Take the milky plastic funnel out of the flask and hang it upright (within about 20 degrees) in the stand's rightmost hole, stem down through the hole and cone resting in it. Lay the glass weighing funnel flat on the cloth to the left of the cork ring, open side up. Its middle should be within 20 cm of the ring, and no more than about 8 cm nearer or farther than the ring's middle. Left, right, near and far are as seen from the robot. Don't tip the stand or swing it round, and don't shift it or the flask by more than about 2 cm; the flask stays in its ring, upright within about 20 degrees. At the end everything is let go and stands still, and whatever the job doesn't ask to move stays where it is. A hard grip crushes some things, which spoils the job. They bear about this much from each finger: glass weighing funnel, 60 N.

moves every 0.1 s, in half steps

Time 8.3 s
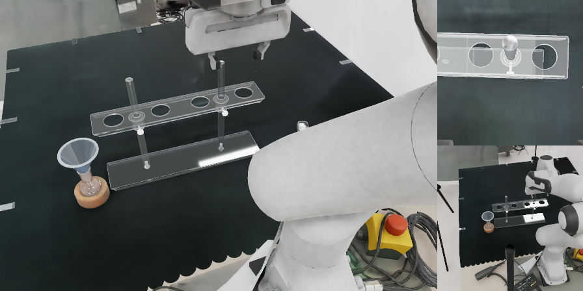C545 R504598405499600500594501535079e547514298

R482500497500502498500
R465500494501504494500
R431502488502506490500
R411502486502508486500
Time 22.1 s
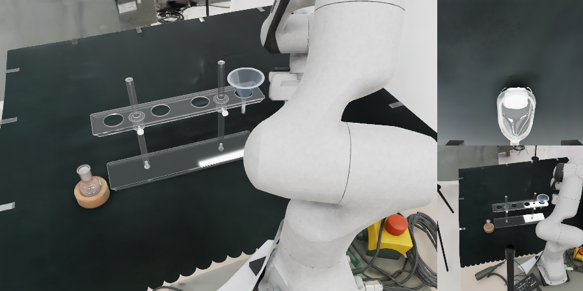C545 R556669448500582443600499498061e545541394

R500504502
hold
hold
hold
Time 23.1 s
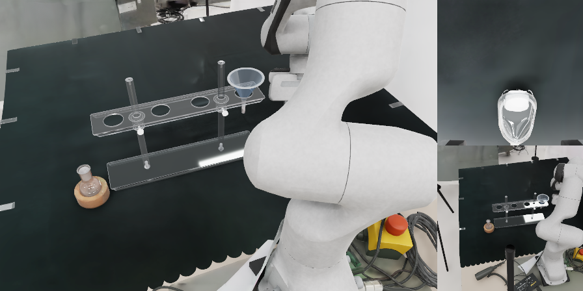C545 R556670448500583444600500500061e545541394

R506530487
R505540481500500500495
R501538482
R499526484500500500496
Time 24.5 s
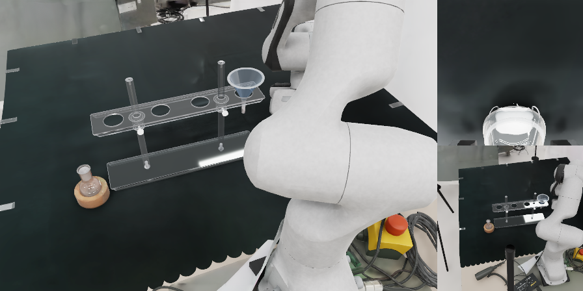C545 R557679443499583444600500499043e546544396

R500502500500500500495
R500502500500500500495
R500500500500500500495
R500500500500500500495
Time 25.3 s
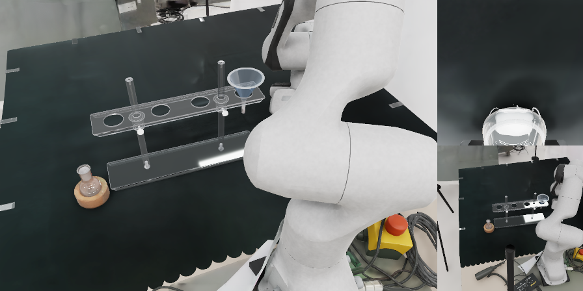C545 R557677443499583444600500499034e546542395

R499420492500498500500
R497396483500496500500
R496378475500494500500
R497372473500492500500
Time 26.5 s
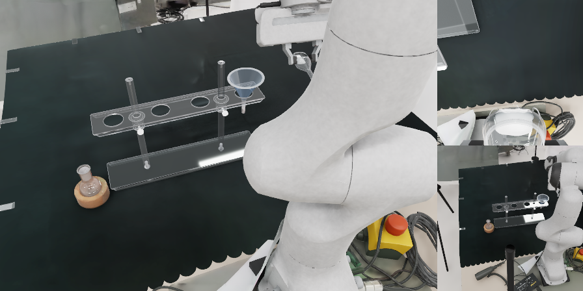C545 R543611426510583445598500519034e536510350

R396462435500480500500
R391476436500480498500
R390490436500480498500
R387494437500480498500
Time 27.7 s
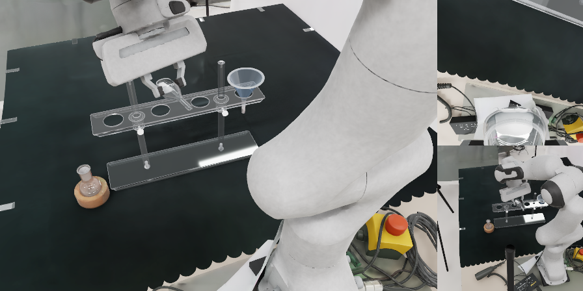C545 R472602387534583455579501561034e526508329

R386500445500480498500
R383506449500480498500
R384522453500480498500
R385534461500482498500
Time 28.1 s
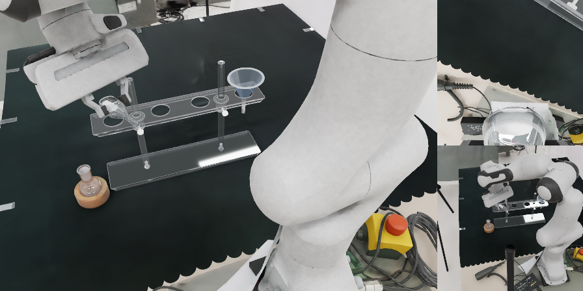C545 R445604374541583461568501573034e517511340

R386550470500484498500
R386560476500484498500
R395574485502484498500
R400582492502486498500
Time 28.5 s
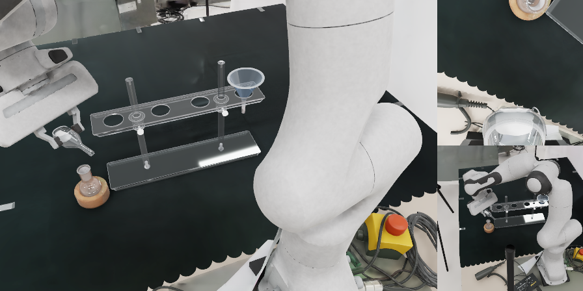C545 R423618369545582466559501581034e501521357

R409592500502490500500
R413596507502490500500
R421604512502490498500
R421604512502492498500
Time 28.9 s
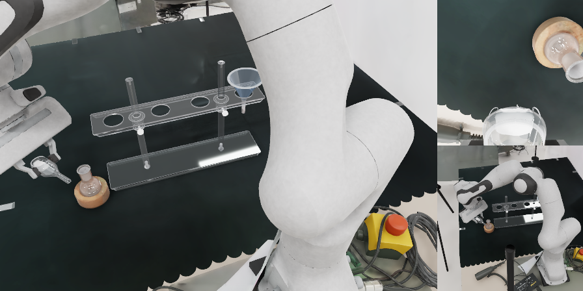C545 R406639369548582470553500585034e484538367

R421604512500492500500
R421602512500492500500
R427600513502492498500
R429602512502492498500
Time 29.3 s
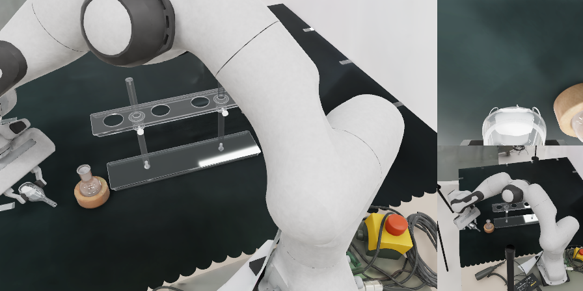C545 R392659371549583472549501587034e471559369

R452586510500494500500
R472574507
R493546507
R497530506
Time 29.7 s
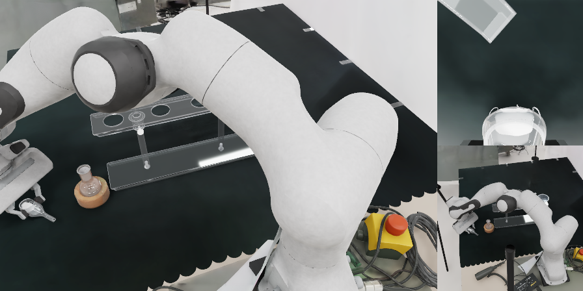C545 R386676372550582473547501588034e464576366

R498520502
R498520502
R498514502
R497504504
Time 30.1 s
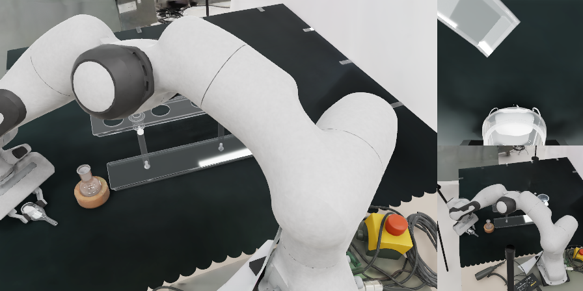C545 R386679372550582473547501588034e463579366

hold
hold
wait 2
R500500502502498500521
R500500500502498500521
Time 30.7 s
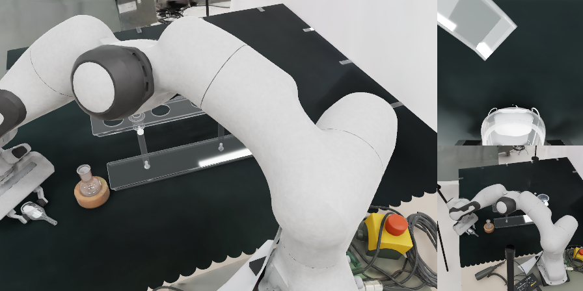C545 R386679372550583474546500589040e463579366

R500496500500500500514
R500494500
R500478502
R498464502
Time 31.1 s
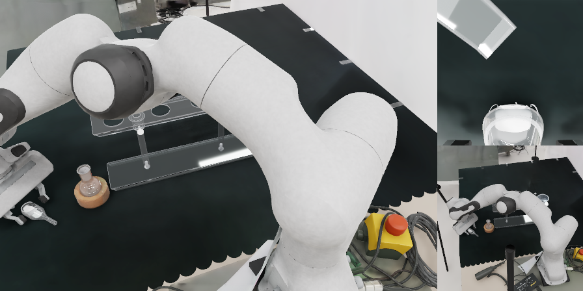C545 R385677372550583474546500589055e463578366

R495436503
R493422503
R493418503
R493422503
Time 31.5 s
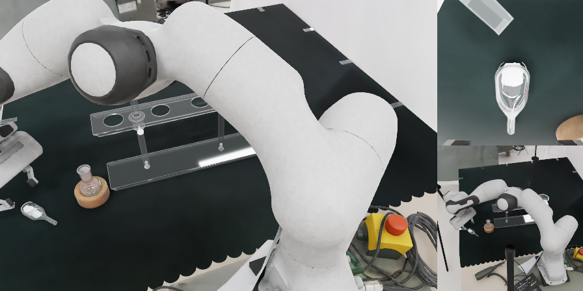C545 R383662373550583474546500589055e464571365

R496446501
R498462502
R500486500
R500496500
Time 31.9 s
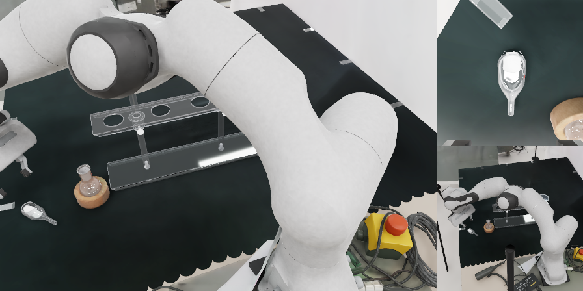C545 R383655374550583474546500589055e465568365

hold
hold
hold
hold
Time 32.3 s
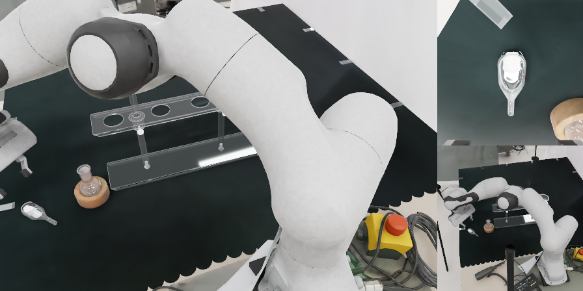C545 R383655374550583474546500589055e465568365

hold
hold
hold
hold
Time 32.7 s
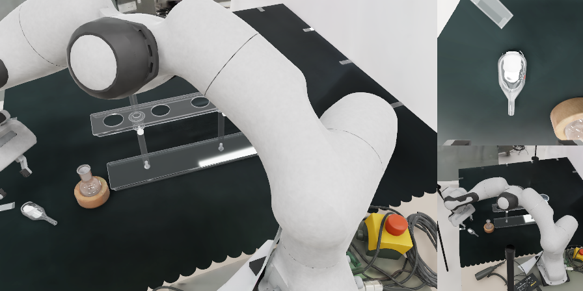C545 R383655373550583474546500589055e465568365

hold
hold
hold
hold
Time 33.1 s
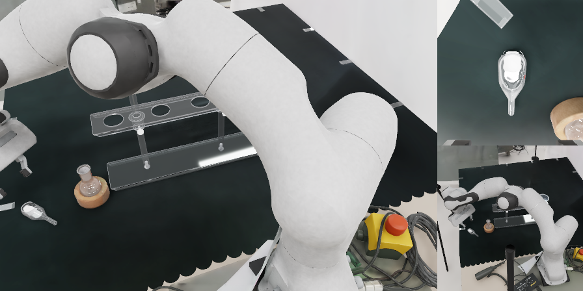C545 R383655374550583474546500589055e465568365

done
